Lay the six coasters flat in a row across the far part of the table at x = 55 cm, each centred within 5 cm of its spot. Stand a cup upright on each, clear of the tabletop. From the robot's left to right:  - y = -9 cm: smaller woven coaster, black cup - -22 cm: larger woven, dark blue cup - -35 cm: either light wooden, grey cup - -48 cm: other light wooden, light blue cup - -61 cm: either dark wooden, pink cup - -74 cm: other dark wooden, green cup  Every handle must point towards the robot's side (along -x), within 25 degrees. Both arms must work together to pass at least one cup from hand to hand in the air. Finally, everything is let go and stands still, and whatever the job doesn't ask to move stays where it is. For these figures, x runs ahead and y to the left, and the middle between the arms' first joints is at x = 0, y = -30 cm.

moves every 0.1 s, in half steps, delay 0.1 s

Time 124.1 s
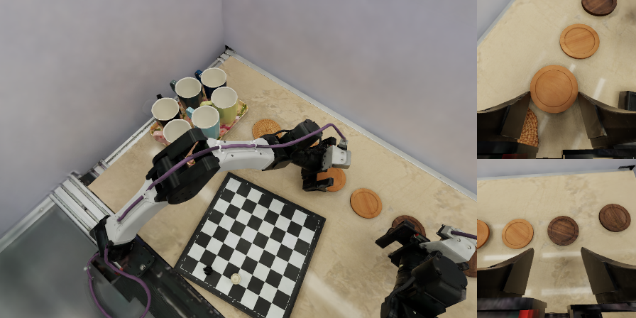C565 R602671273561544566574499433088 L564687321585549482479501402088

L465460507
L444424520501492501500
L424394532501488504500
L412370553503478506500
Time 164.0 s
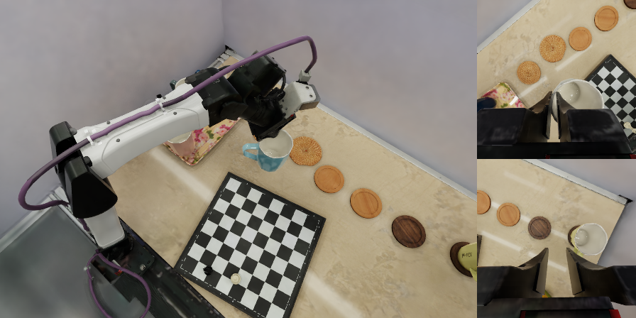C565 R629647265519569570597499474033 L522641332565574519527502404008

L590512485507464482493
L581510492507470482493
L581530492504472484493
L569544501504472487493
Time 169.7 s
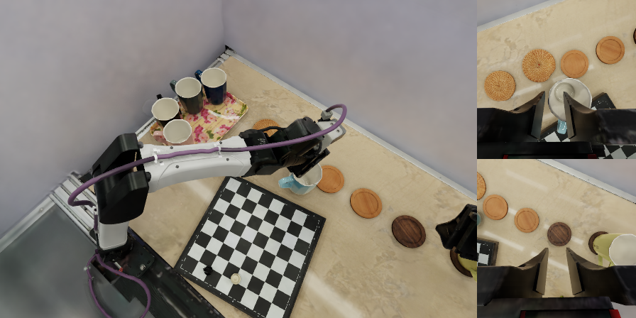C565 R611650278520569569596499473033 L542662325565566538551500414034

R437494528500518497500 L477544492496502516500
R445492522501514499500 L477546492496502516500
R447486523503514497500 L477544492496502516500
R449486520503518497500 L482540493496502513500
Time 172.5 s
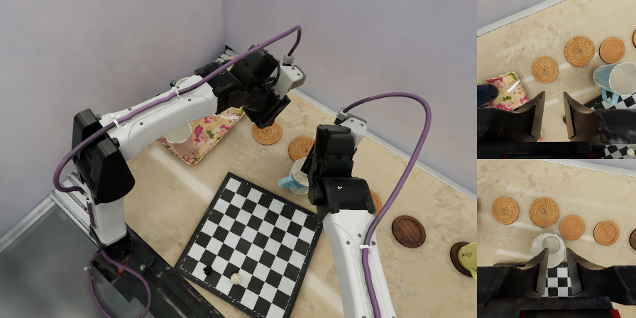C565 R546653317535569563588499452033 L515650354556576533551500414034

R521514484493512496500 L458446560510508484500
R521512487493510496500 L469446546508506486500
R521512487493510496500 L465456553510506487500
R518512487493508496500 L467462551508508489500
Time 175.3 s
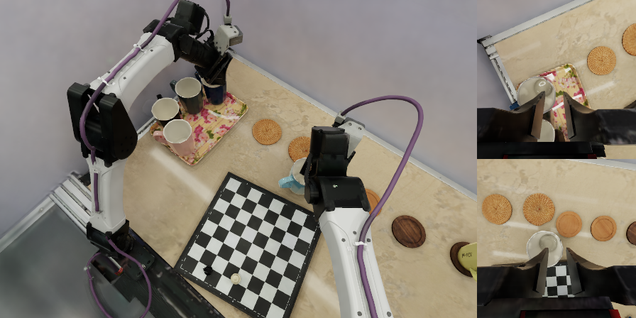C565 R548655316540570559585496448033 L484656391561573531547498412034

L507472504504502493500
L506472506504502493500
L504474507504502496500
L501482504
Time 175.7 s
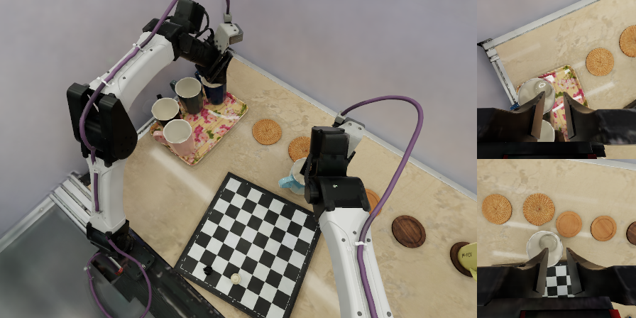C565 R548655316540570559585496448033 L485653392563571531546498411034

L499492501
L497506497
L497508497
L499508499
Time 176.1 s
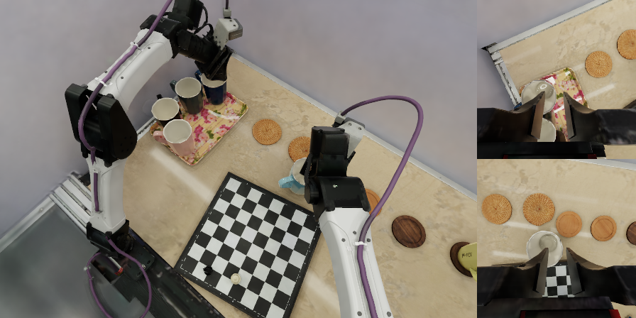C565 R548655316540570559585496448033 L486651392563571531546499411034

L499506499
L500506500
L500506500
L500506500
L500506500
L500506500
L500506500
L500506500
L500504500
hold
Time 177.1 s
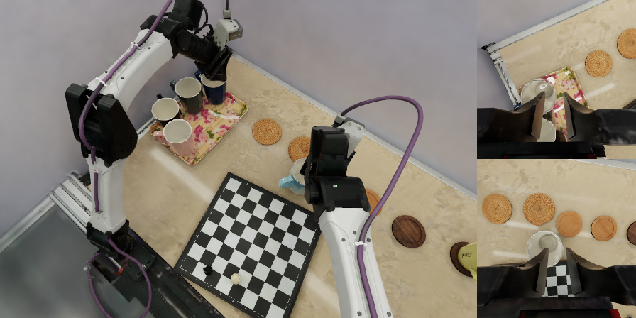C565 R548655316539570559586496448033 L485652392563571531546498411034

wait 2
R513510504 L499520501
R527522510 L499538501
R526538508 L497554503
R520550508 L500550506
R506562508 L503534514508498497500
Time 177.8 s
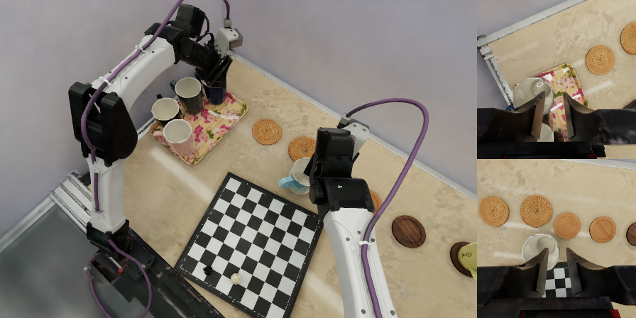C565 R553659315540570559585496447033 L485661390562574528546495411034

R499558510 L504526518511498494500
R495550514 L504520518511498494500
R495548514 L503516517510498496500
R495536514 L503502517510498496500
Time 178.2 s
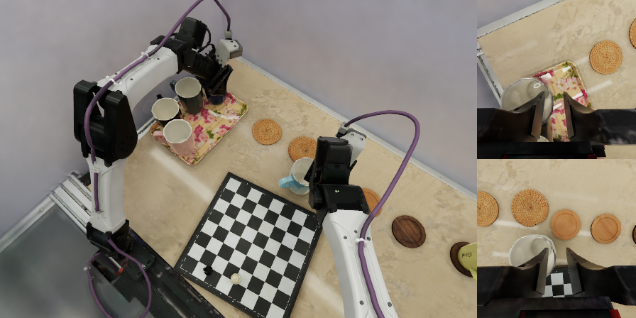C565 R553666315540571558585496447033 L485667390562573528545495411034

R496526513 L503496514510498496500
R496518513 L502494513508498497500
R494520509 L500494508506498497500
R494522506 L500488508506498497500
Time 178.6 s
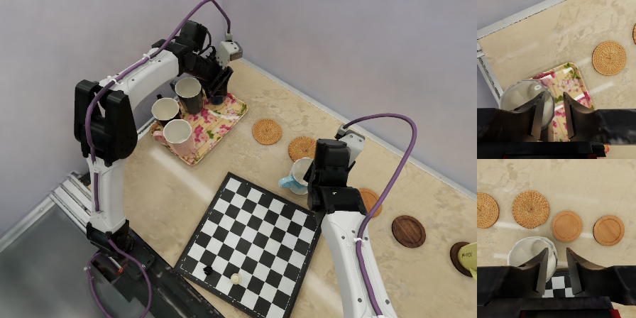C565 R553667316540569560585497447033 L485668391563572529545497411034

R496524504 L500488508506498497500
R494524503 L499490507
R494524503 L499490504
R494522500494498500466 L499488504504500499466
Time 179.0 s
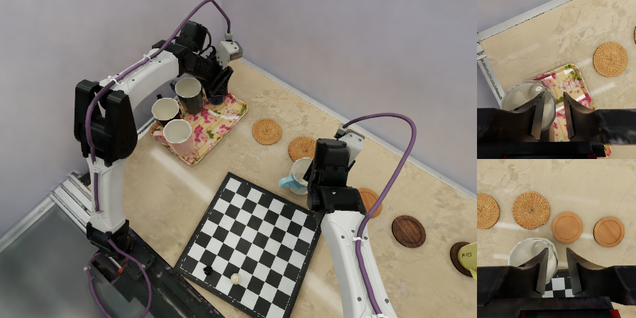C565 R553668317540569560585497447033 L485669392563572530546498411034

R494512500497500500466 L499488501503500500466
R494500500500500500478 L500488500501500499478
R500500494497502500491 L500488500501500499491
R500500494497502500491 L500490500501500499491
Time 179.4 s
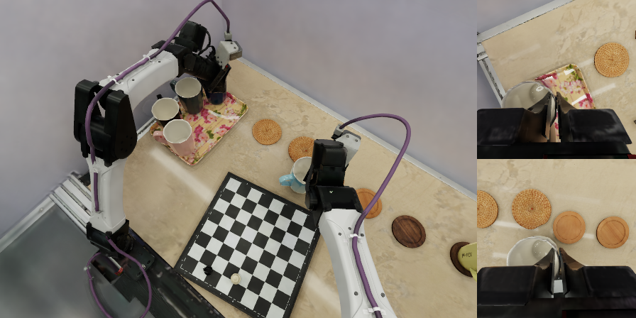C565 R552669317539570560585497448009 L485668392563571531546498411009

R500500494497502500491 L500490500501500499491
R500500494 L500490500
R500500494 L501490499
R500500494 L501490499
R501500496 L501490499
R501472499500500500491 L501460501504500499491
R501442504504500499491 L503430506506500497491
R506408508507498499491 L507400504508498497491
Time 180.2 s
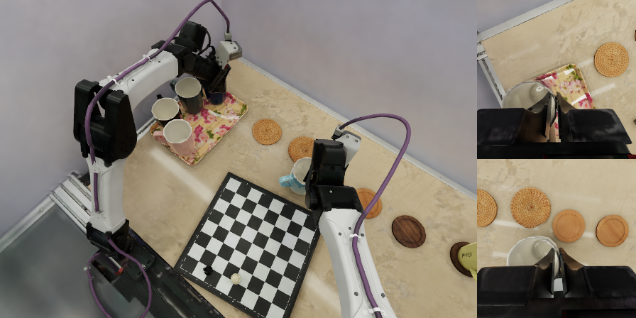C565 R552669315539572557585495448009 L485668391563572530546497411009

R512374517516496498491 L513372507511494494491
R540346519521484498491 L527362498515488493491
R565332516524474498491 L537364485514482494491
R558362512523474500491 L532394487513486496491
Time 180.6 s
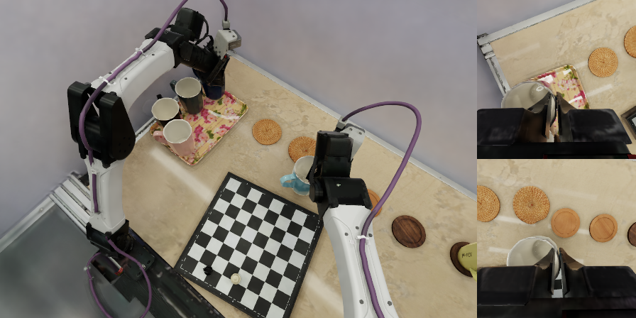C565 R553659315536574557588494453009 L484656391561571534551497414009

R576372502521474498491 L544406481511484497491
R575378501524468498491 L546418478511482497491
R572370501525462497491 L544420475510476498491
R550370512531466497491 L535426484513480496491
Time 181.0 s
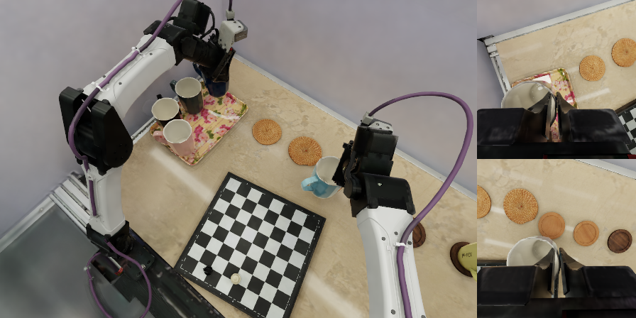C565 R566655311529577556592493462009 L490649386558572537557496418009

R555376515534464497491 L542418477514476494491
R565390511532462495491 L546418470514470494491
R576396505531458497491 L555420458513464496491
R561400512532466495491 L548436465510472496491
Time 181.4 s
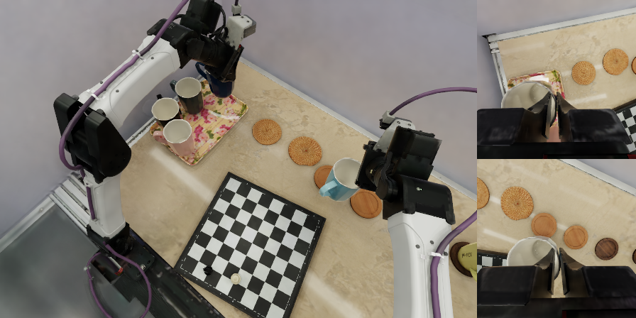C565 R575651309520577561597495474009 L496641380554571545566498425009

R567418512531466494491 L548448460508470494491
R562448513527462495491 L542458460507466496491
R562466513525454497491 L545458454508458497491
R551466519524462498491 L535462464510466498491
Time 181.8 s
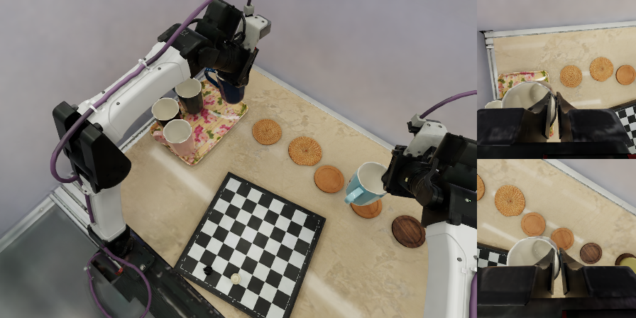C565 R585648306512575565599496486009 L503636372549571551574496433009

R551484516523464497491 L542470454508466497491
R544494515521466498491 L540476456508462497491
R541506515523462500491 L542482449508456497491
R529498519523468500491 L533482460508464497491
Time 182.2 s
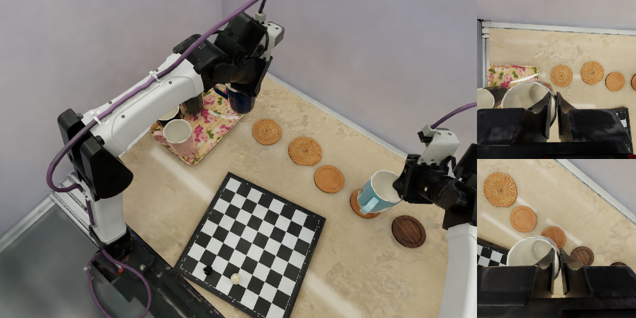C565 R594655304504576564600497497009 L510636362542571556582496443009

R521500521523474500491 L536488457508464497491
R516496521523480500491 L533496460508460497491
R514500522523482500491 L538504453508454500491
R513494524523486500491 L532502467510462501491
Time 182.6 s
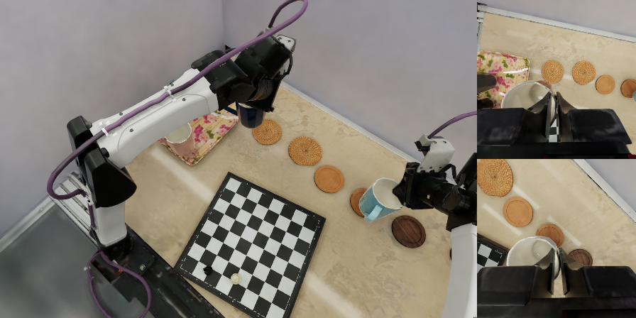C565 R596662302498578563600499504009 L516636352535571560589494455009

R513480530525488500491 L538518464509462503491
R512470531525490500491 L538534473509458503491
R512460531527490498491 L541552467509454506491
R510460530527492498491 L532546476507462507491
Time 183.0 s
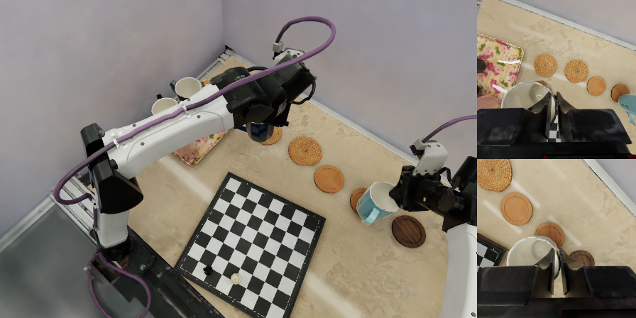C565 R596664302497578563600499506009 L522639344527572564595493468009

R512460528525492500491 L531554474509464508491
R510460527525492500491 L521552481510466507491
R509458525524494498491 L517552488511466508491
R509462523520494497491 L514554489511470511491
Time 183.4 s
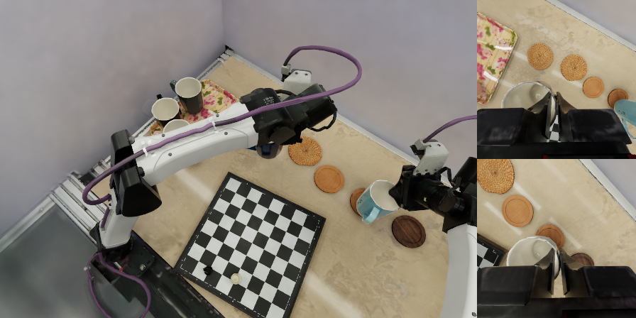C565 R597664304495575566600500508009 L526647338518574565598493480009

R503466517514496497491 L511540494513476510491
R497468511511496497491 L506536500513482510491
R496474507507498499491 L500530506513484510491
R499476504 L499528510514488511491
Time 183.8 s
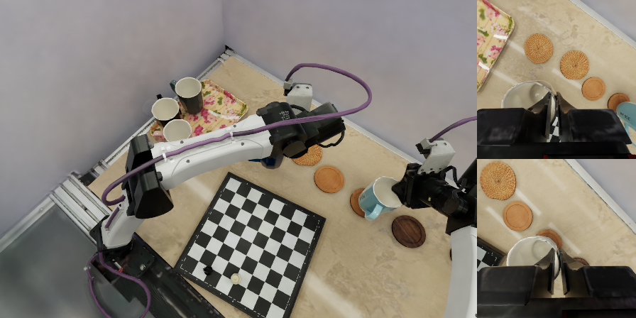C565 R597663306494571570600499510009 L528652335513574565599493488009

R500480500 L499534507514490514491
R501480499 L499538504513492515491
R501480499 L499542504513492515491
R501482499 L497546503513494515491
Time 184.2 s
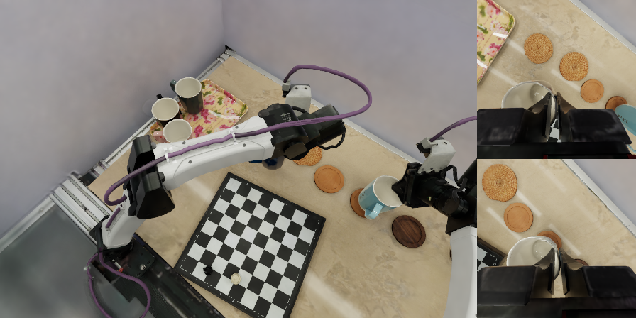C565 R597662306494571570600499510009 L529653335512574566599492491009

R501482499 L496548504512494517491
R501486499 L497542506513494515491
R501492499 L500530508514496514491
L500526508514496514491
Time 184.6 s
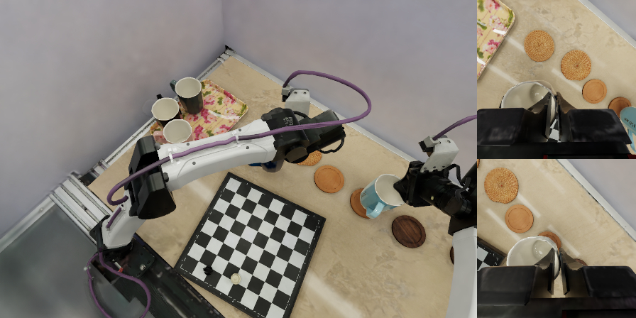C565 R597659306494570571600498510009 L528656334510575566599493492009

R500506497 L500526508514496514491
R500508497 L500526508514496514491
R500506497 L499526510513498515491
R501506499 L500522508511498514491
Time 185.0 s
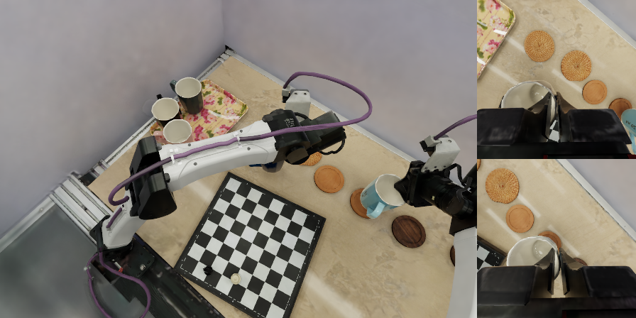C565 R597659306494570571600499510009 L529658334508574567600496493009

R503506500 L499508510511498508491
R501506499 L496488513510498504491
R503506500 L496476513507498499491
R501506499 L497476509506498497491
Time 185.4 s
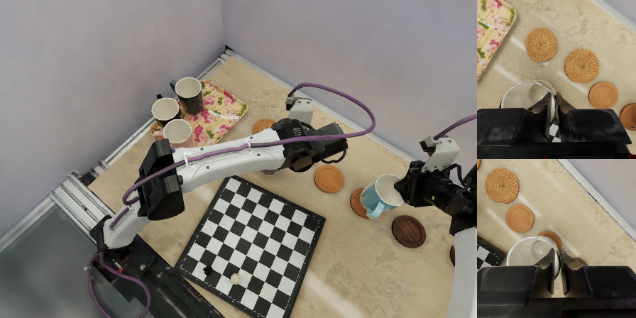C565 R597659306494570571600499510009 L529662335504572569600501493009

R501506499 L499482504
R500506500 L497486503
R501506499 L497488500
R501504499 L497490500
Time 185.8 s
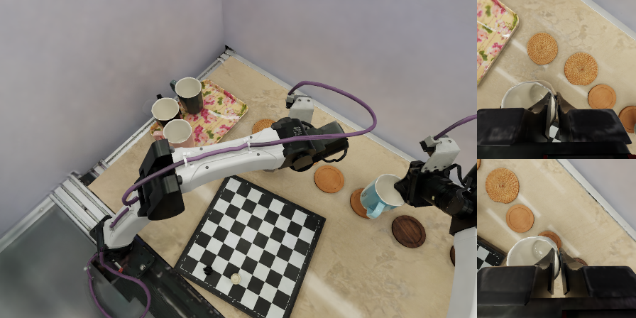C565 R597659306494570571600499510009 L529661335504571571600501494009

R501506499 L497490500
R500506500 L497490500
R501506499 L499490499
R501504499 L499492499
L499492499
L499492499
L499492499
L500494497
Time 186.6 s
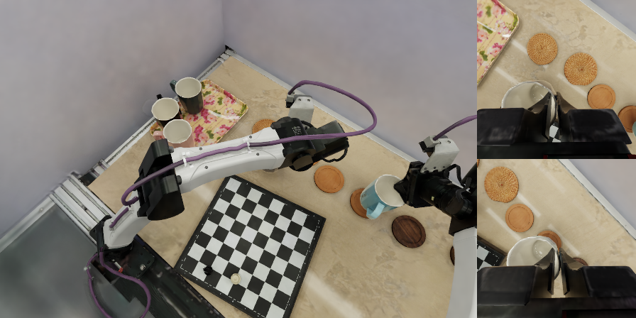C565 R597660306494571570600499509009 L529660335504571571600500494009

hold
hold
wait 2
R500514500 L501516499
R500526500 L501530499
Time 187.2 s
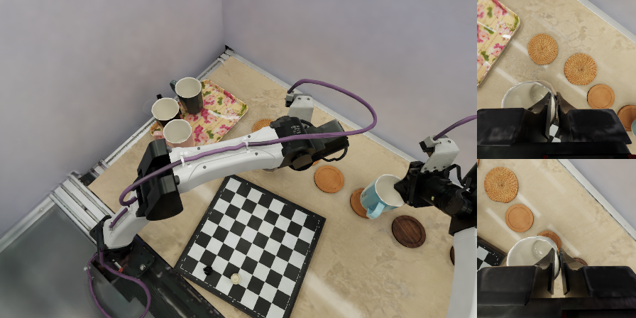C565 R597660306494570571600498509009 L528659335504571571600500494009

R499536501 L501544499
R499536501 L500556500
R503526506 L501562499
R504522507506500497491 L503560500
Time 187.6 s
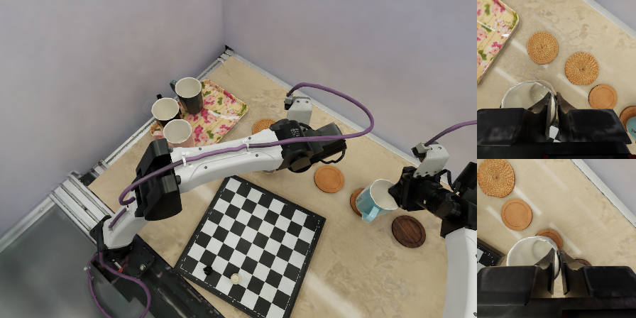C565 R597668305493572569600500509009 L528664335504571571600501494009

R504508507506500497491 L506544500
R503508506 L504532501
R501508504 L504522499
R501508504 L501522499
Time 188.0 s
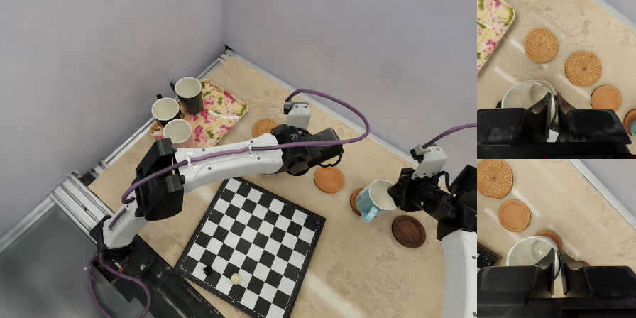C565 R597668306495570571600498509009 L529666335505570571600499494009

R500506503500500500526 L497520497499502501526
R500504500499500501526 L497518497499500501526
R500504500499500501523 L497516497499500501523
R499508496 L497522497
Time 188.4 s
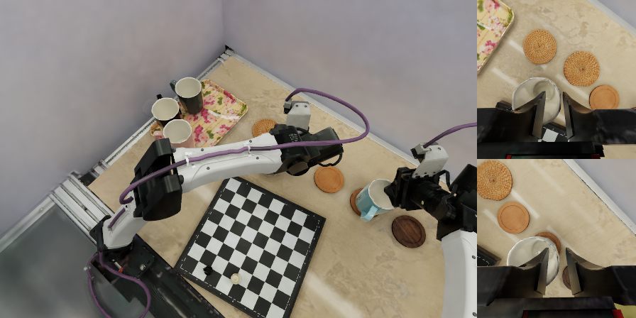C565 R598667306495569572600497509033 L529665335506570571600498493034

R496508496 L497530497
R496508496 L496534496497500506500
R496486496 L496502496497500506500
R497462494 L494470497497500506500
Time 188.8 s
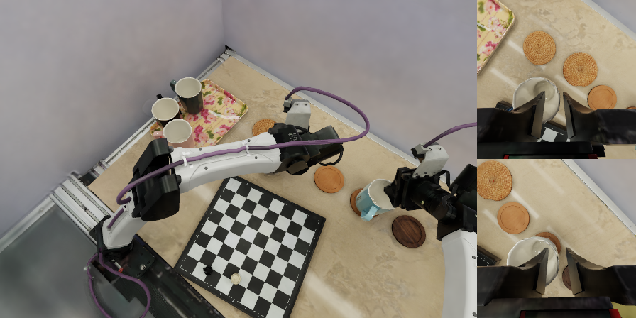C565 R598667306495569572600497509033 L529664335507570571600497493034

R496436493 L493430499497508506500
R491426489494500503500 L493400501500516506500
R473438465492504506500 L486414500500532508500
R457450444490508510500 L479430499500544511500
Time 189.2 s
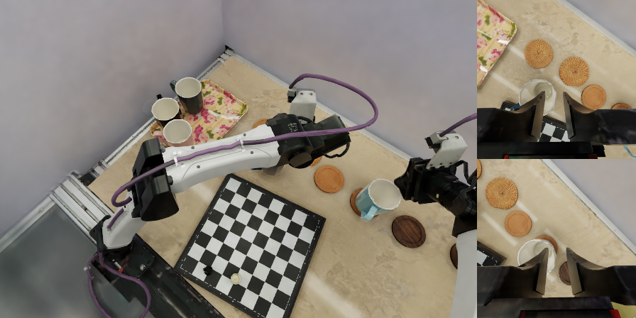C565 R599651308498566575599493509033 L530651336511568573599497488034

R447476431489510511500 L479450502502554510500
R447484437493510510500 L490468507501558507500
R463500461493508507500 L503494508501562504500
R480516486493506504500 L517508508501564501500
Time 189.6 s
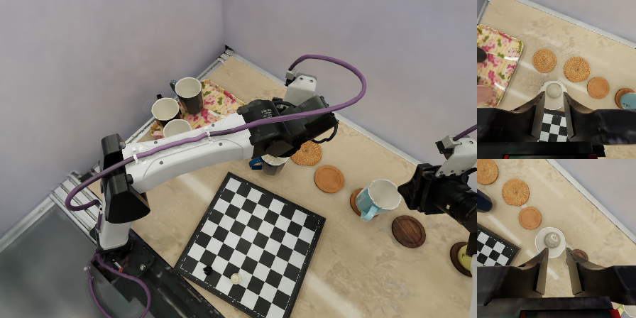C565 R592643297497566575600497506033 L524641337525566571594502466034

R492528503494504503500 L520522505503566500500
R494538503492504503500 L526520505504566496500
R494536503492502503500 L527520504503568491500
R494534503492502503500 L530516504504568490500
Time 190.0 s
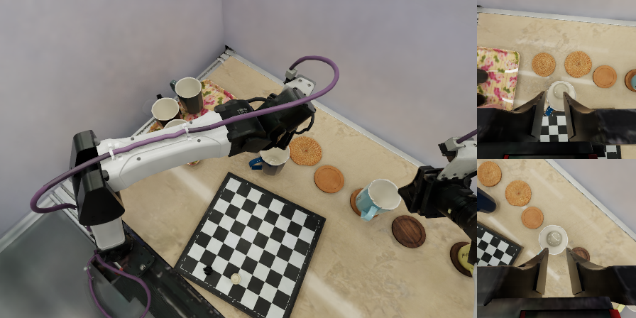C565 R591643297498566575600497504033 L522644339540566563582505442034

R494532503492502503500 L528520505504570487500
R496530501493500504500 L528524502504570487500
R499528501494500503500 L530518498503554489500
R503524500 L531514494503550489500
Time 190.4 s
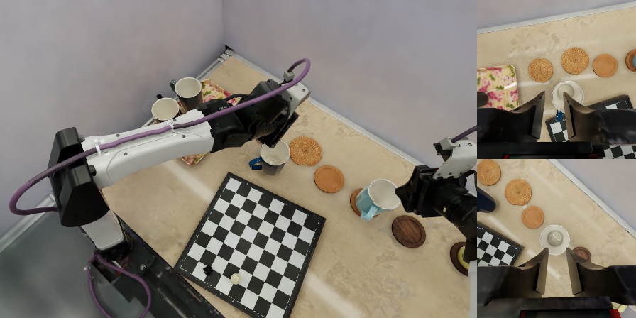C565 R590644298498567574600498504033 L520648341555565552565506424034

R503522500 L531512491501546487500
R501516501 L524518490500546489500
R501508501 L518518493498538490500
L517516494498538490500
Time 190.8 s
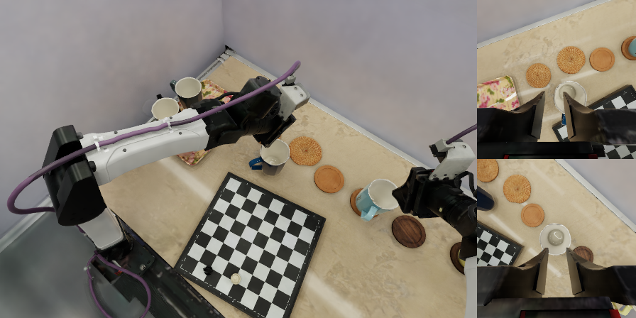C565 R590647297498569572600499504033 L521649342564563544552506415034

R501494501 L520516491498538490500
R501494501 L518516490498536490500
R501494501 L518512490498528490500
R501496501 L518510487496522490500
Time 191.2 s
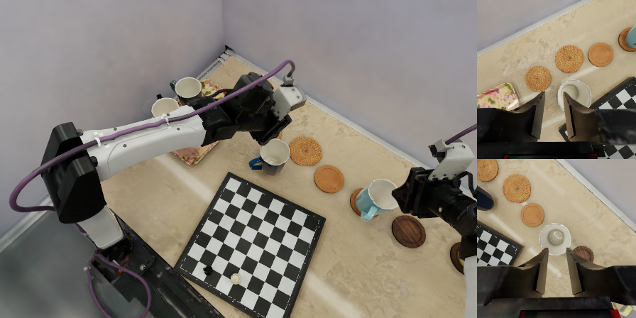C565 R590647298498569573600499504033 L521651343569562537542507410034

R501496501 L520508486496516490500
R501496501 L517508486494514492500
R500496500 L514508489496510493500
R500496500 L513506490494510494500
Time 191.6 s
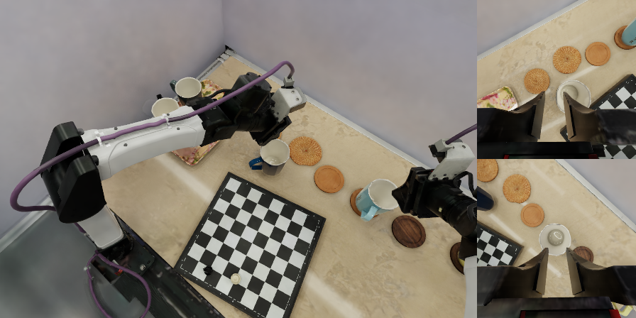C565 R590647298498569573600499504033 L522651342572561534538506408034

R500496500 L510504493496506496500
L507506496
R500496500 L503508497
L501510499
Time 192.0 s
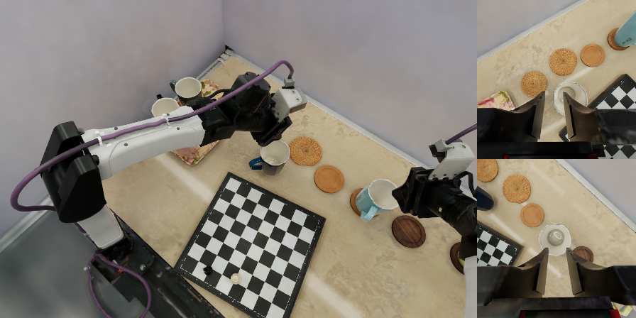C565 R590647298498569573600499504033 L523650341575559531535504407034

R500496500 L499512499
L499510501
L499510501
L499510501
L499510501
L499508501
L499508501
L499508501
L499508501
L499504501
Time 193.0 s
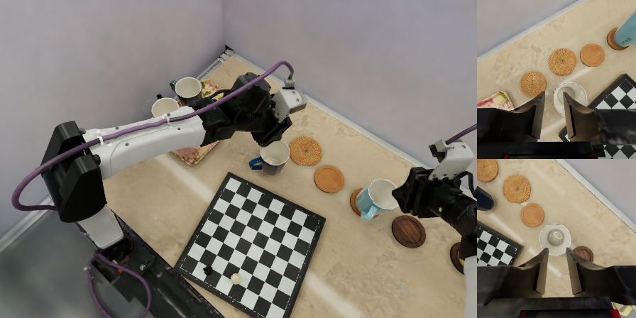C565 R590647298498569573600499504033 L523651341574560530535504406034

hold
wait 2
L500518503
L501538504
L501554504
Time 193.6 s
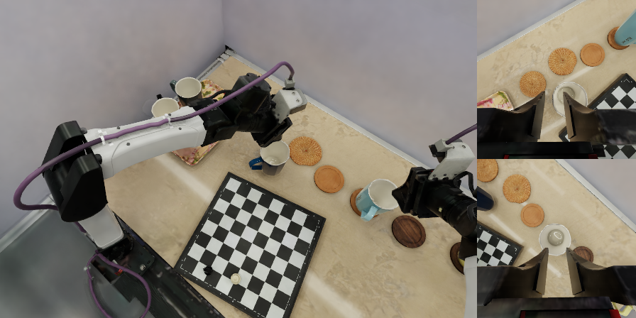C565 R590647298498569573600499504033 L523653341574560530535503406034

L504562504
L506552506
L510538510506500494500
L511526511506500491500
